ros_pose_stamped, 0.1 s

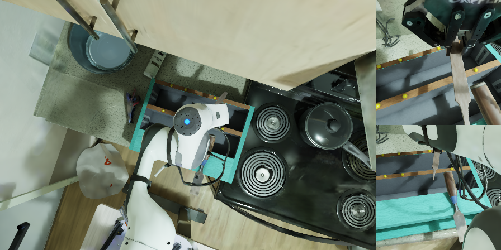R 703 -37 236, 21 -18 -96, -28 -95 12, 22. Camera 597 6 1172, 4 2 -100, 35 -94 0
pose: {position: {x: 0.7028, y: -0.0367, z: 0.2363}, orientation: {x: 0.982, y: -0.131, z: 0.117, w: 0.076}}
gripper: {position: 0.0217}

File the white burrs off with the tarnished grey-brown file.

pose: {position: {x: 0.6708, y: -0.0122, z: 0.2336}, orientation: {x: 0.969, y: -0.192, z: 0.125, w: 0.090}}
gripper: {position: 0.0000}
